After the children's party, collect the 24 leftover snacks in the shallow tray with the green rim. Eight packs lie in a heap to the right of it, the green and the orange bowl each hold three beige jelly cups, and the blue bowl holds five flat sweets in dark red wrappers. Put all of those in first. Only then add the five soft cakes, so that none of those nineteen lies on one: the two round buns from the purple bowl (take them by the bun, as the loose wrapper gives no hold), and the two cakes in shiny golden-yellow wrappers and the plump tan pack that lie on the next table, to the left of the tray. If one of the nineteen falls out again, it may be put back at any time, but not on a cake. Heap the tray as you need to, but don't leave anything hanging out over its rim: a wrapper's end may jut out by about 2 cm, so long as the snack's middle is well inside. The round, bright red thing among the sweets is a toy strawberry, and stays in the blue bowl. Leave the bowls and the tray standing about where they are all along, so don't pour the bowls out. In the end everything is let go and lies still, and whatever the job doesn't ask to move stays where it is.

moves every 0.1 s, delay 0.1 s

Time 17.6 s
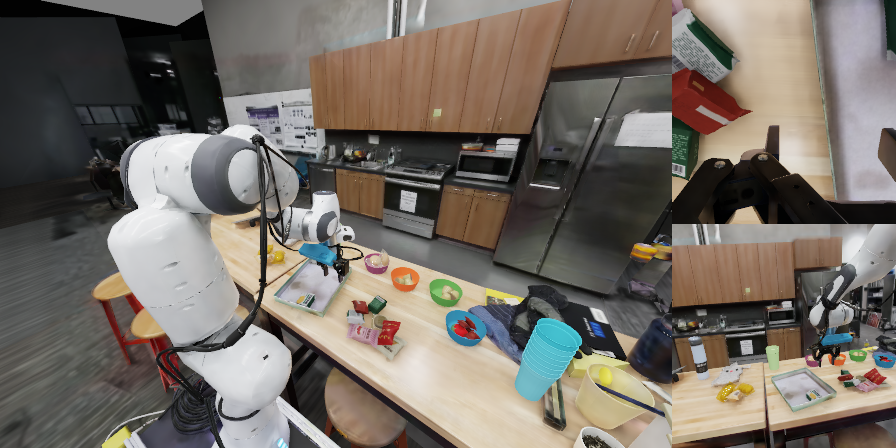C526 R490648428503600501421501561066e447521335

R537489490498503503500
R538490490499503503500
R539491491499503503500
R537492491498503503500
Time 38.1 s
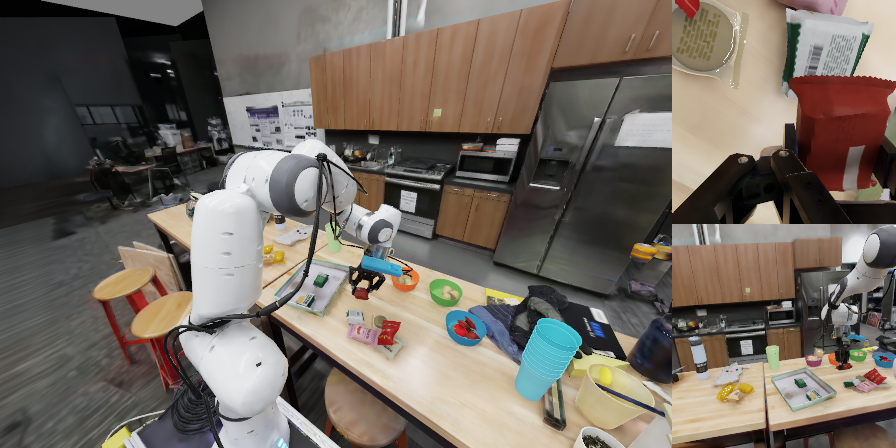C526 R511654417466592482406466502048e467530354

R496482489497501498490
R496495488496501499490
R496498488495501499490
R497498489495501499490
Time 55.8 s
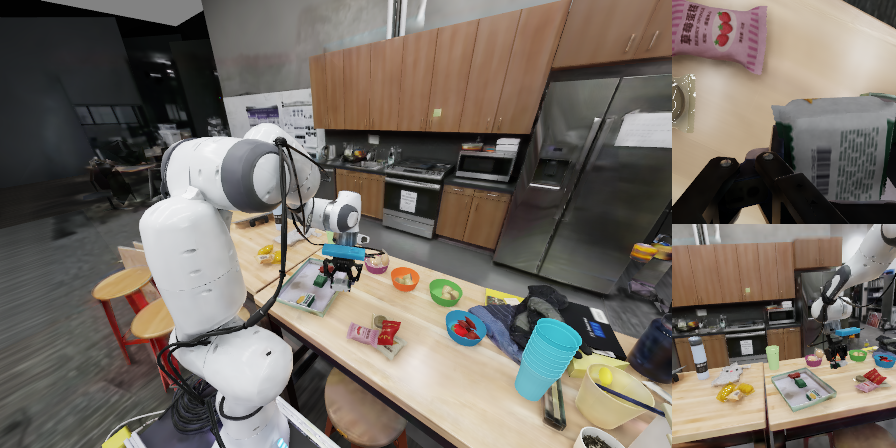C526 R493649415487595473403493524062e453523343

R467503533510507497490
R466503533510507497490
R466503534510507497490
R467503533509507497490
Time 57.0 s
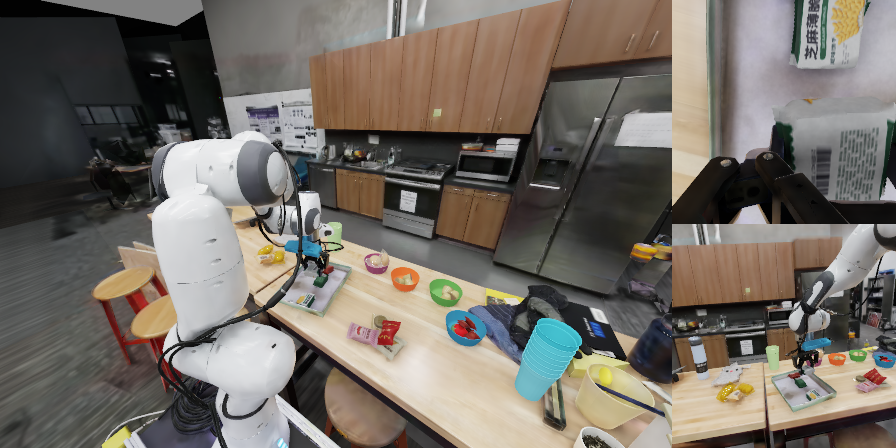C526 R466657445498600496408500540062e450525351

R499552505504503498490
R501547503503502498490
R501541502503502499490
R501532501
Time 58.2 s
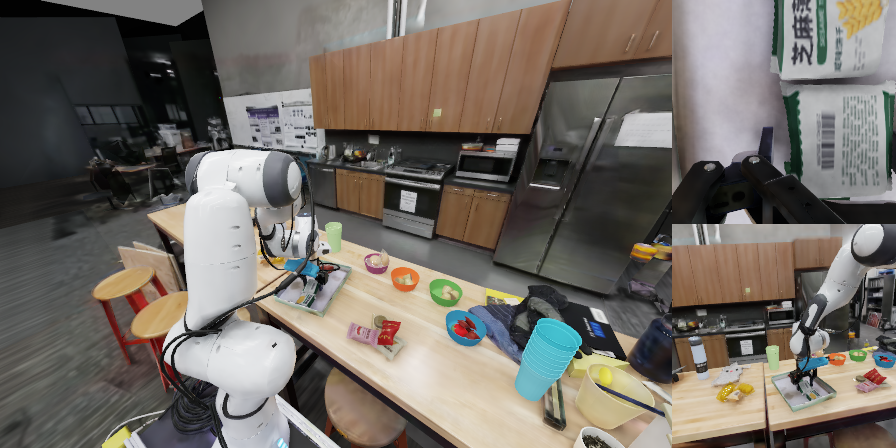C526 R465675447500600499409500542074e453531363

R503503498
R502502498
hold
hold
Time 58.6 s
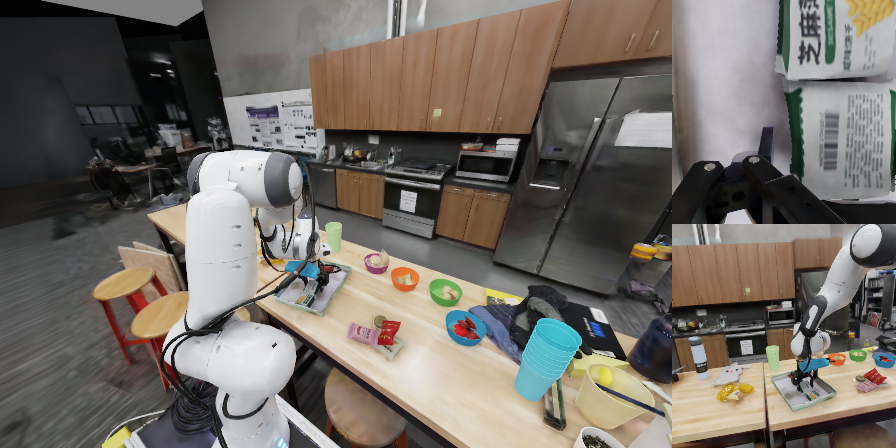C526 R466677447500600500410500543074e453531364

R500485500
R500470500
R500457499500501500500
R500447497499503500500
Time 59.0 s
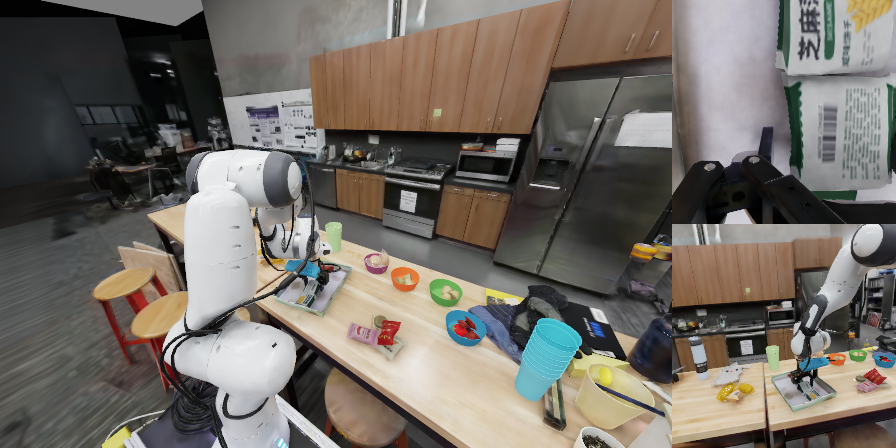C526 R467673447500600501410500543074e452530361

R502444491499510500500
R504444487499518501500
R508450479499523502500
R512456471498526502500
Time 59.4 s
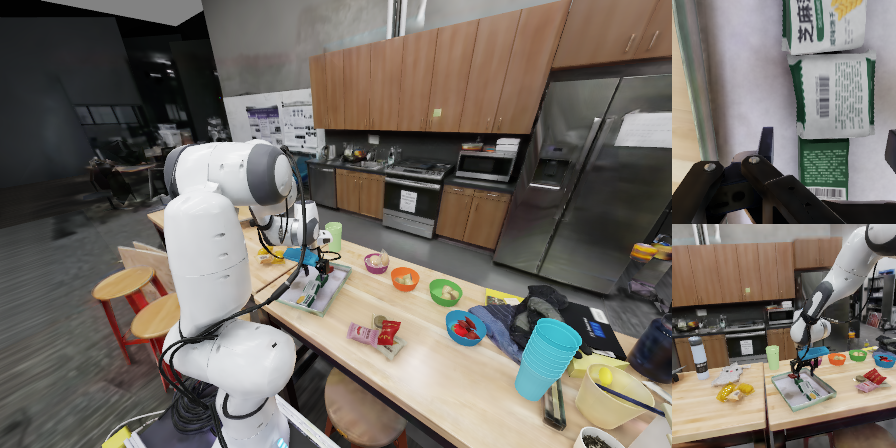C526 R469659447502600502415501553074e450525351

R517466463498526502500
R520473459499527502500
R522480456499527502500
R523484454499527502500
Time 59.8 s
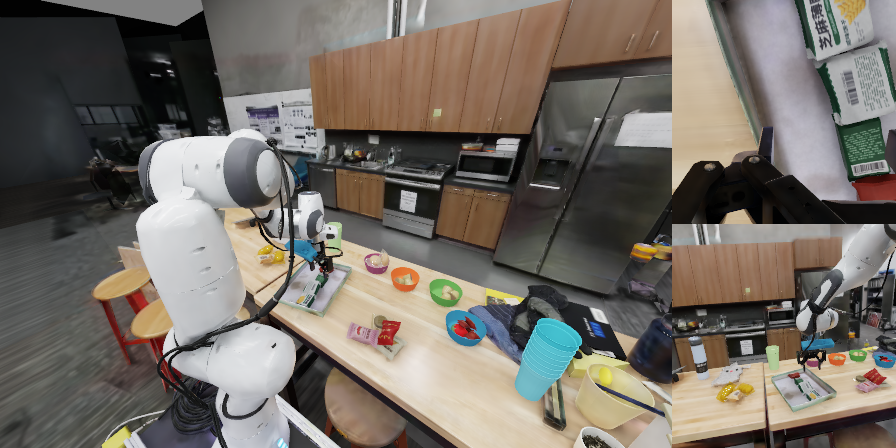C526 R475651439502600501428501570074e448523342

R523486454499527502500
R522486455499527502500
R522486455499527502500
R522486456499527502500
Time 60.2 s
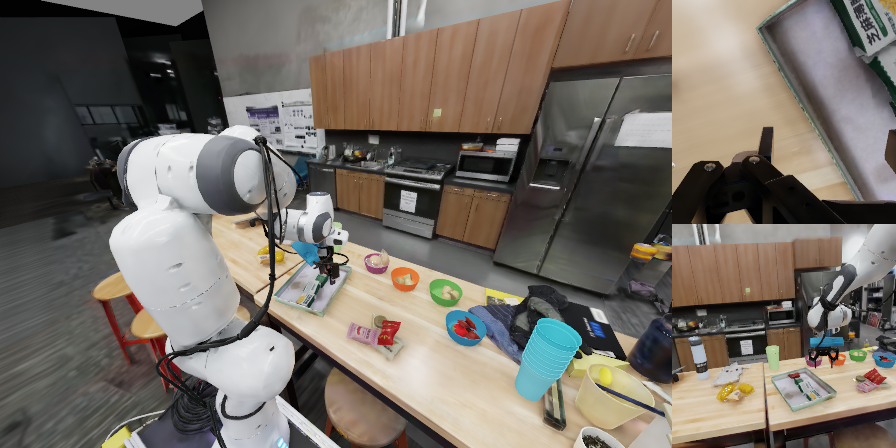C526 R485649427502600501451500587074e447521333

R522486456499527502500
R523486456499527502500
R523486457500527501500
R523486457500527501500
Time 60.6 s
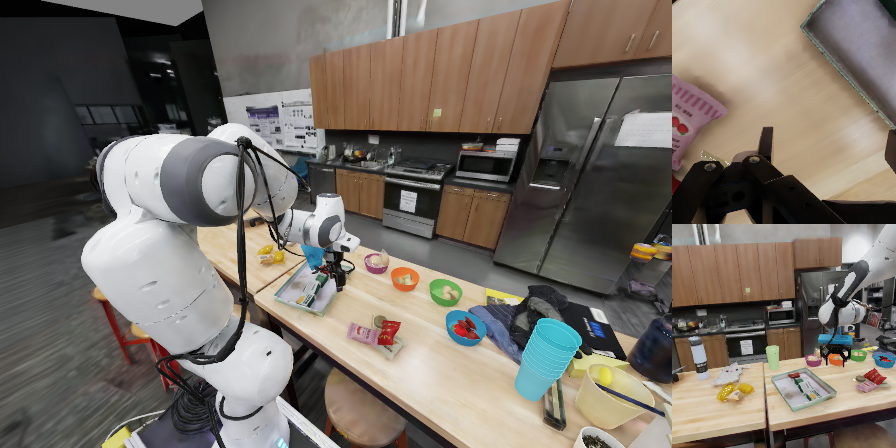C526 R493647416501600501475500597074e444520325

R523486457499527501500
R523486456499527501500
R524486456499527501500
R524487457499526500500
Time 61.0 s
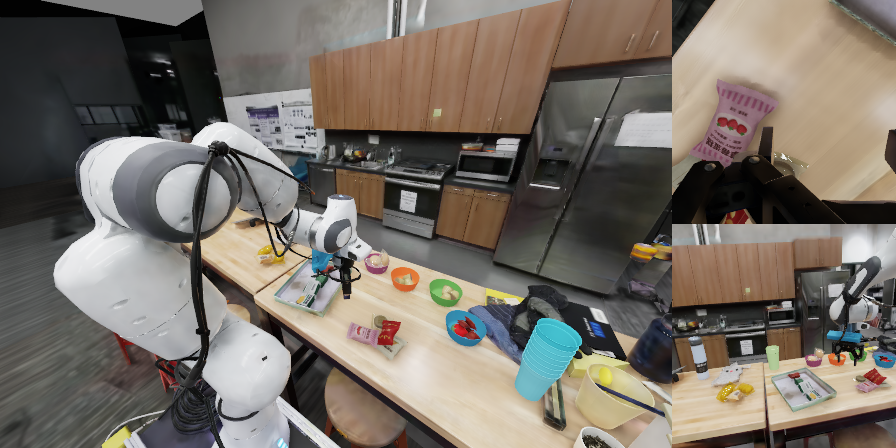C526 R500645406500600501497499600074e442521320

R516489467498519500500
R514492470498517500500
R513494472498517500500
R514495472498516500500
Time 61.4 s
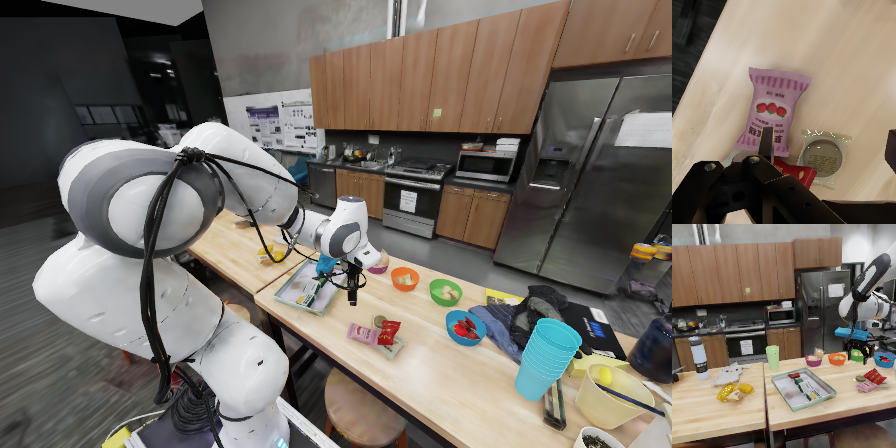C526 R507643397500600501517499599074e439521316

R511495477498513501500
R508498480498510501500
R506501483498509501500
R504503485498508500500
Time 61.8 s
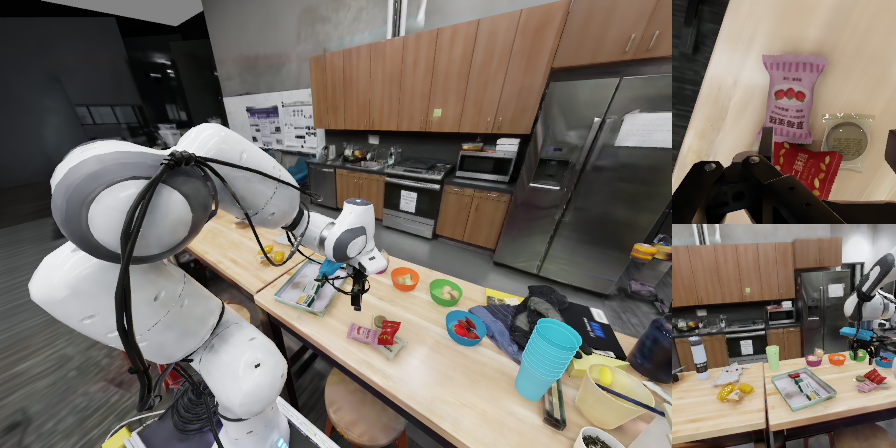C526 R510644392500600501528499596074e438521315

R505503486498507500500
R505503488499506500500
R507504489499506499500
R508504490499506499500
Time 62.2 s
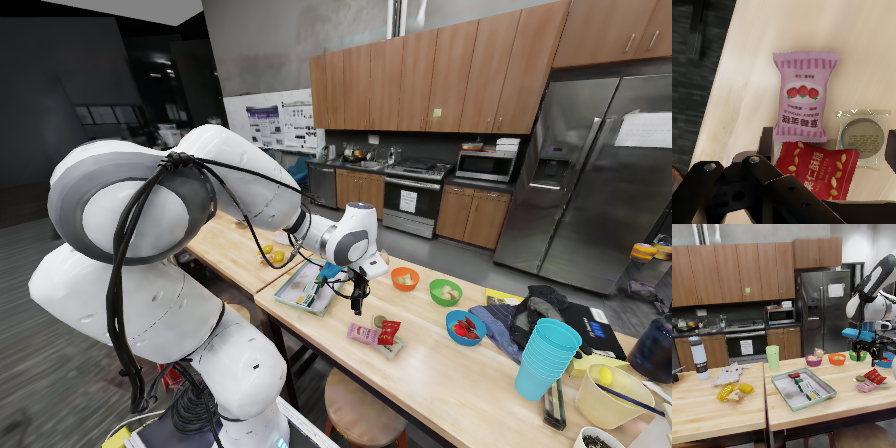C526 R511645389499600500532500595074e438521315

R507504491499506499500
R506502494499504499500
R505501495499503499500
R505500496
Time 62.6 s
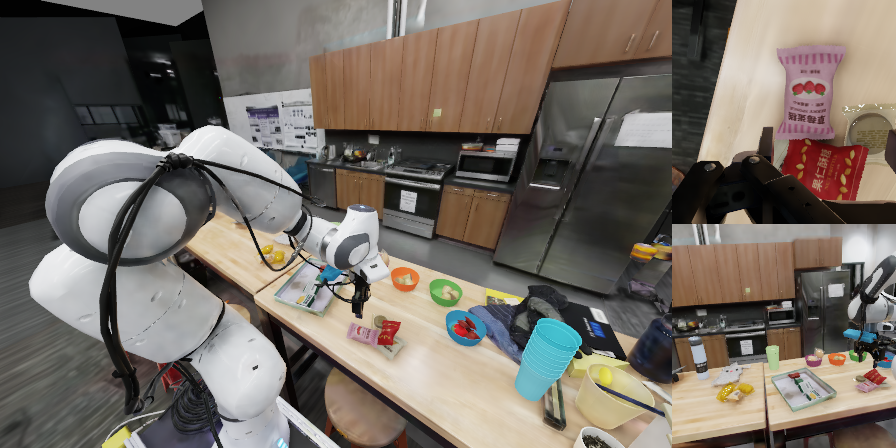C526 R512646388500600500535500594074e438521315

R505500497
R505500497
R504500497
R502500499
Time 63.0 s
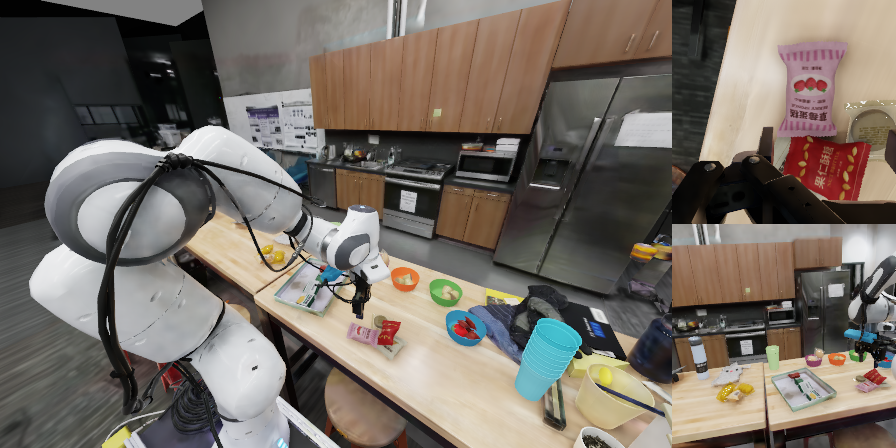C526 R512646387500600500536500593074e438521316

hold
hold
hold
hold
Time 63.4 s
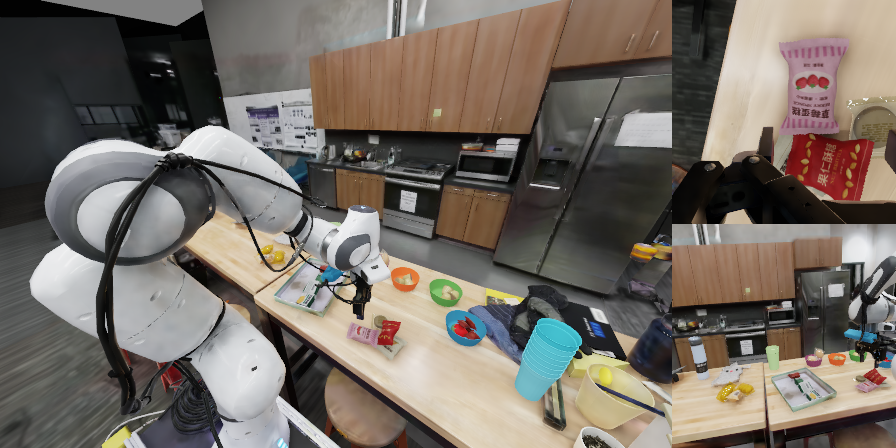C526 R513646387500600500537500593074e438521316

hold
hold
hold
R499511501
R497523501
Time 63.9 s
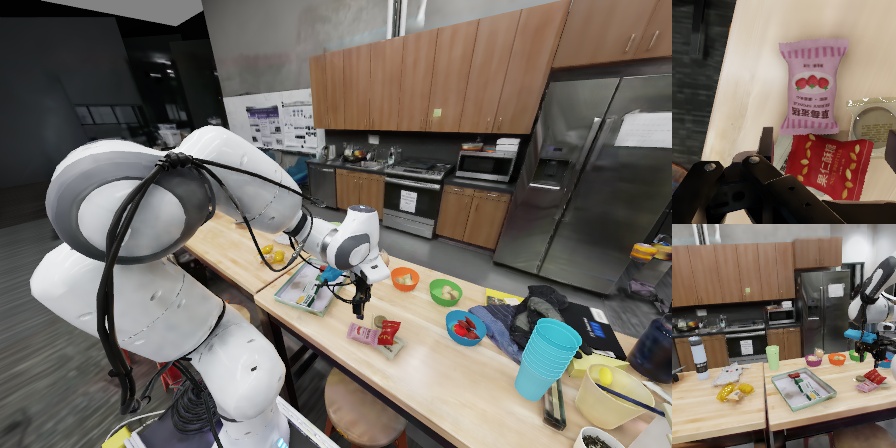C526 R513646387501600500537500593074e438521317

R496534500
R494542499
R494544499
R495543499
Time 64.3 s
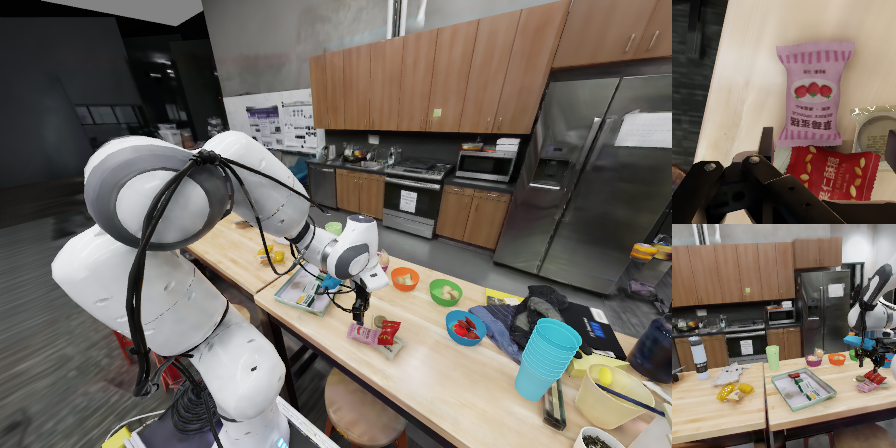C526 R512657387501600500537500593074e443521322

R496542500
R496542500
R496539500
R496536501
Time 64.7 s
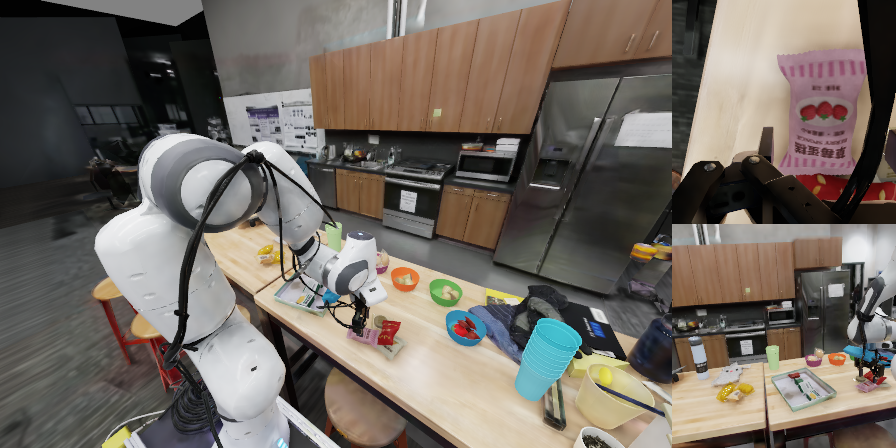C526 R512667387501600499536500593074e450521330

R496529501
R496523502
R497514502
R497507503
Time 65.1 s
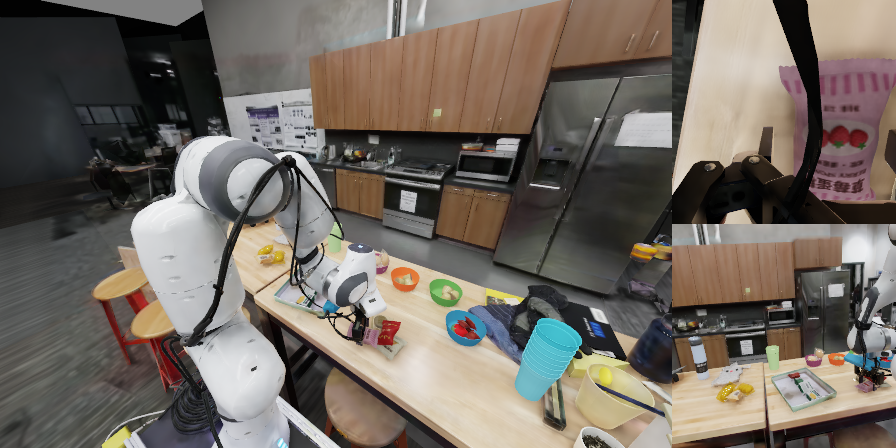C526 R512676386501600499537501593074e457523337

R498502503
R498499503
R498499504
R498499503
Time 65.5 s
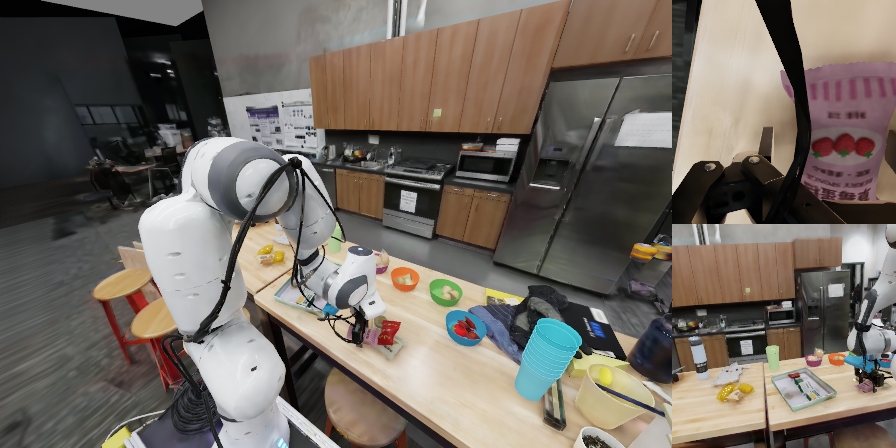C526 R512677386501600499537501593074e458523339

R498499503501500501460
R499499502501500501460
R500499500501500501460
R500499499500500500460
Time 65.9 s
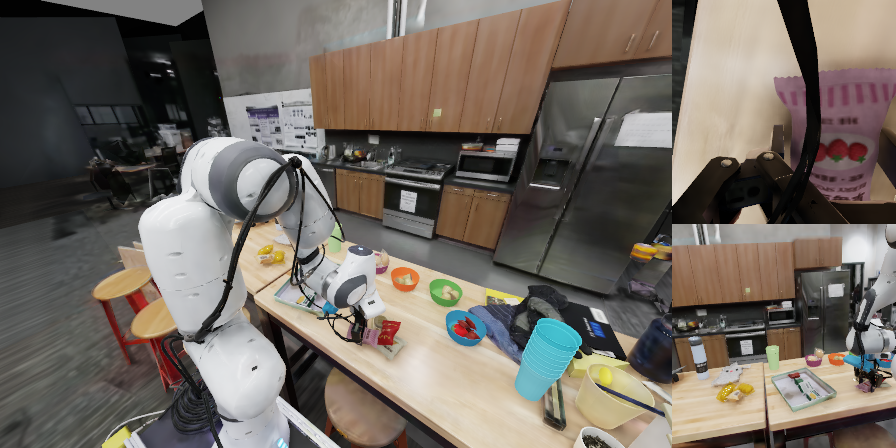C526 R511677387500600500538500593052e458523339

R500499498500500500460
R500500498500500500460
R500500498500500500460
R500500498500500500460
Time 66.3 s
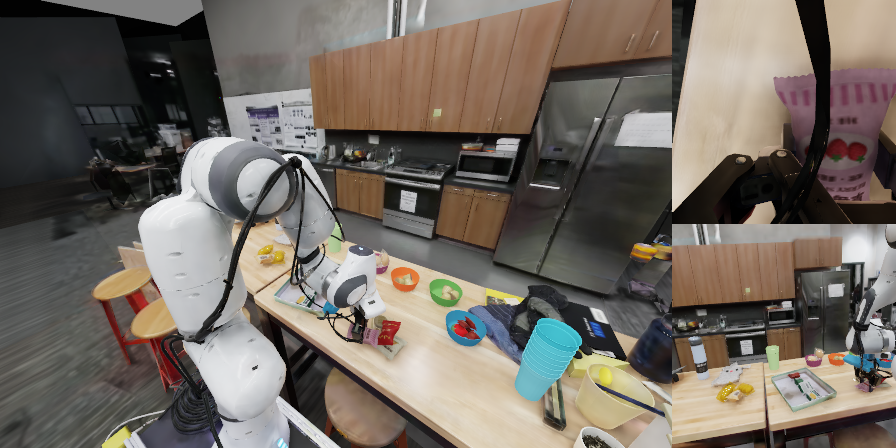C526 R511677387500600500538500593050e458523339

hold
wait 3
R498493498
R498486498
R497465497
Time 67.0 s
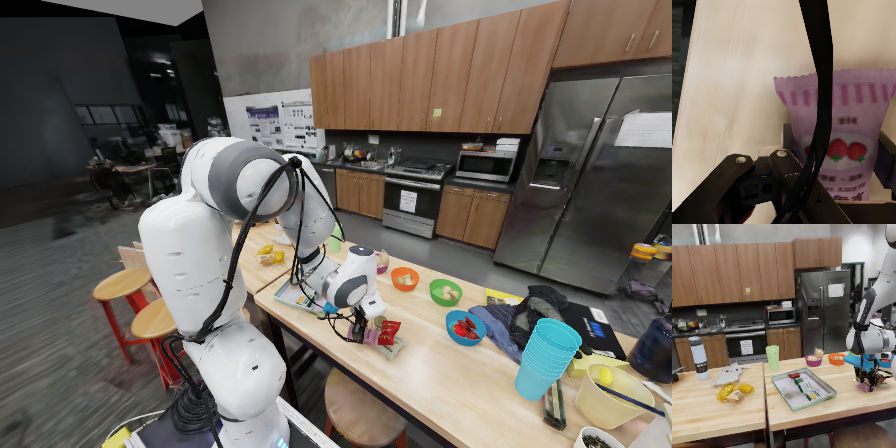C526 R512677387500600500538500593050e457523338

R495445496
R496429496
R498420496
R500439494
